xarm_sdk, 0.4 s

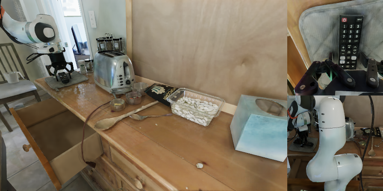R 440 351 14, 0 -1 -100, 99 -10 0, 69. Camera 282 -590 339, 57 66 -48, 75 -66 -1
arm.set_servo_cartesian([439.6, 351.5, 14.4, -180.0, 0.8, 84.3])
arm.set_gripper_position(666)

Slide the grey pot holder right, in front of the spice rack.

arm.set_servo_cartesian([435.1, 279.7, 5.4, -179.5, -0.1, 84.7])
arm.set_gripper_position(667)
